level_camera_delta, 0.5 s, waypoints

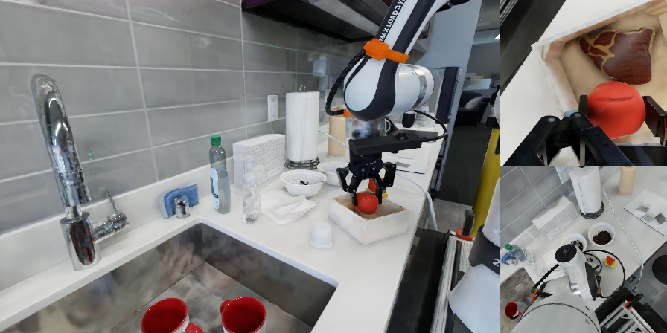R 293 294 568, 10 99 -10, -99 10 3, 53. Camera 353, -1 31 95, 100 4 0

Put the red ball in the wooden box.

R499522500502501500460
